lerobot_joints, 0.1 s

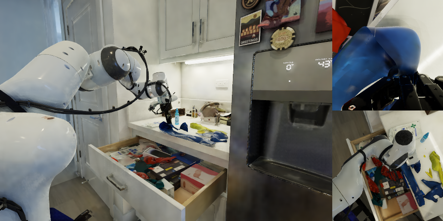R joints 19 49 -22 -65 9 124 67, 812 46 30, 21 -13 -97, 90 41 14, 8. Camera -112 -374 293, 89 43 -16, 44 -90 0
{"j1.pos": 19.4, "j2.pos": 49.4, "j3.pos": -22.0, "j4.pos": -65.4, "j5.pos": 8.6, "j6.pos": 123.9, "j7.pos": 67.2, "grip.pos": 9}

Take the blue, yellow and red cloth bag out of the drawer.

{"j1.pos": 19.5, "j2.pos": 49.3, "j3.pos": -22.0, "j4.pos": -65.7, "j5.pos": 8.5, "j6.pos": 123.9, "j7.pos": 67.5, "grip.pos": 0}
